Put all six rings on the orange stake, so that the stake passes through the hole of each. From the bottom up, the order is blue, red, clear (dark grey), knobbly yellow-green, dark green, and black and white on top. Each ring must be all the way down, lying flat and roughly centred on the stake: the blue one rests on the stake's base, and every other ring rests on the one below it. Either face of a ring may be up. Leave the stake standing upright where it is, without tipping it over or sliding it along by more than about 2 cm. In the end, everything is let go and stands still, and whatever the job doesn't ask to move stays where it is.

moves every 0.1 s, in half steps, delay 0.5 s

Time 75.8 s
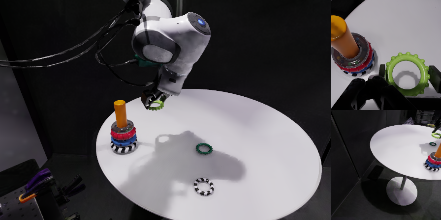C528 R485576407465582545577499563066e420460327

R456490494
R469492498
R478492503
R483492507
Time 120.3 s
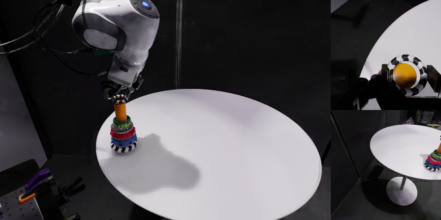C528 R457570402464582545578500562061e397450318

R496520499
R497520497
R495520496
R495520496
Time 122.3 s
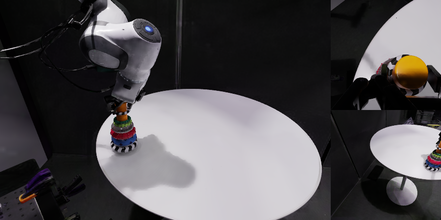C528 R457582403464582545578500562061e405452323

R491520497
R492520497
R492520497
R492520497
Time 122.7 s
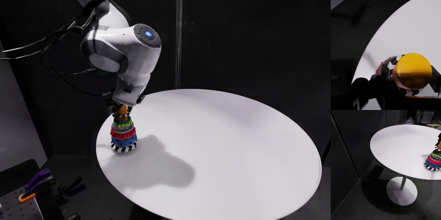C528 R457584403464582545578500562061e406453324

R492520497
R493524496
R500500500500500500490
hold
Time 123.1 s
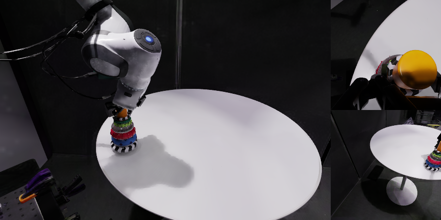C528 R457587403464582545578500562061e408454324

hold
hold
R500500500500500500517
R500500500500500500517
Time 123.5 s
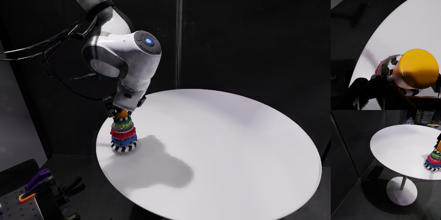C528 R457587403464581546578500562061e408454325

R500500500500500500517
R500500500500500500508
hold
hold
hold
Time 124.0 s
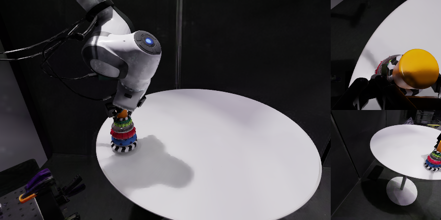C528 R457587403464581546579499562065e408454325

hold
hold
hold
hold
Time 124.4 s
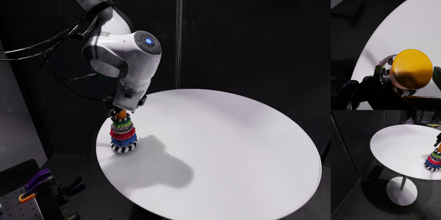C528 R457587403464581546579500562078e408454325

R508494490500500500510
R518488479500500500510
R533470458500500500508
R543454441
R549424423
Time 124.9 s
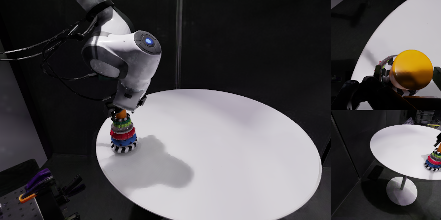C528 R457587403464581546579500562078e408454325

R553400410
R542394417
R530398430
R508430452495496503500
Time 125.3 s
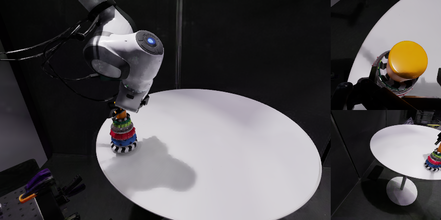C528 R461587401466581547579498561088e408454324

R494458468492498504500
R486482478492498506500
R485492480492498506500
R485494480492498506500
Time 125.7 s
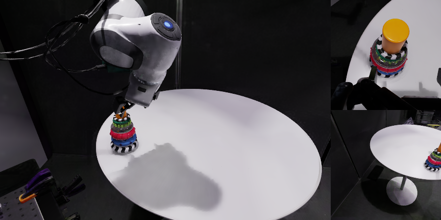C528 R470575391466581548579497561088e406452319

R487494481492498506500
R491494484492498504500
R495492490
R497492495
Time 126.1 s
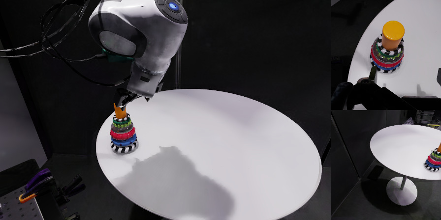C528 R472569389466580549579496561088e402451317

R498494499
hold
hold
hold
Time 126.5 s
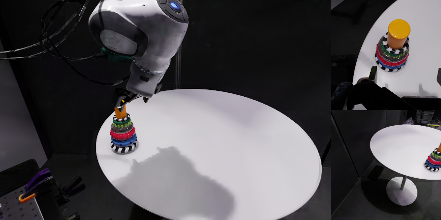C528 R471569387464581546578499562088e402451316

hold
hold
hold
hold
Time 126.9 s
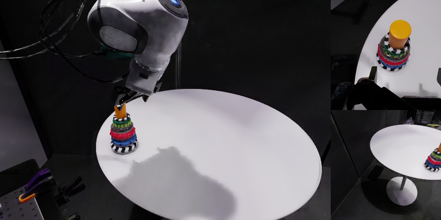C528 R471568386464582545578500562088e401450316

hold
hold
hold
hold
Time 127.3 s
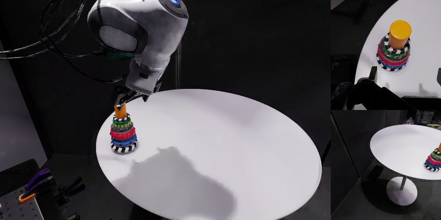C528 R471568386464582545578500562088e401450316

hold
hold
hold
hold
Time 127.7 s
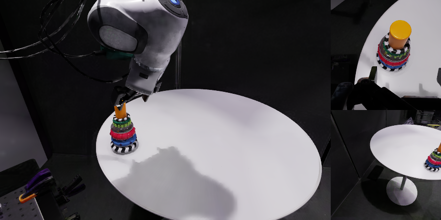C528 R471568386464582545578500562088e401450316

done
